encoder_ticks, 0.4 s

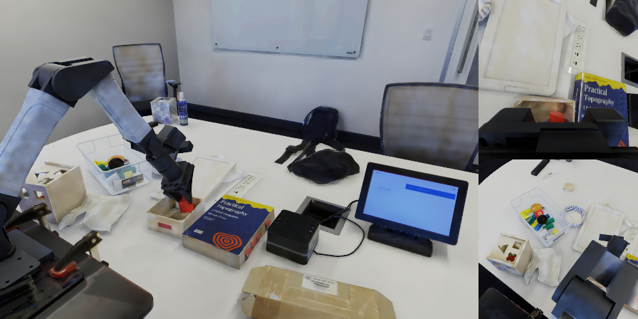R joints -6 133 71 4 3 -23, 458 -80 73, 52 -12 -84, 20 -94 26, 28. Camera -145 -630 615, 77 45 -44, 50 -86 0
1974,3564,2861,2092,2087,1781,28

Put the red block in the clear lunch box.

2047,3444,2869,2006,2124,1851,0
